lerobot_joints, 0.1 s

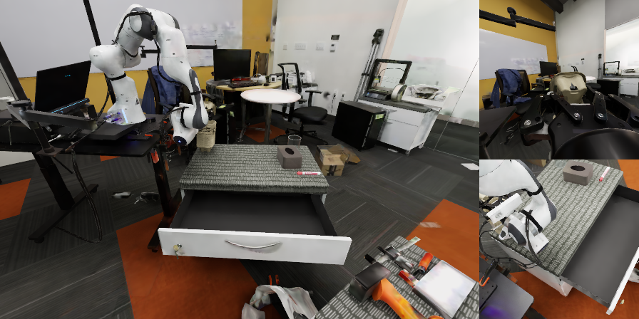R joints -15 52 -6 -125 77 75 6, 399 143 270, 7 97 21, 99 -5 -10, 71. Camera 817 -1062 598, -15 87 -47, 99 17 0
{"j1.pos": -14.6, "j2.pos": 51.6, "j3.pos": -5.6, "j4.pos": -125.2, "j5.pos": 76.5, "j6.pos": 74.7, "j7.pos": 5.8, "grip.pos": 81}

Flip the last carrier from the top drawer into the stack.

{"j1.pos": -14.7, "j2.pos": 54.3, "j3.pos": -5.1, "j4.pos": -124.8, "j5.pos": 79.1, "j6.pos": 75.5, "j7.pos": 5.3, "grip.pos": 80}
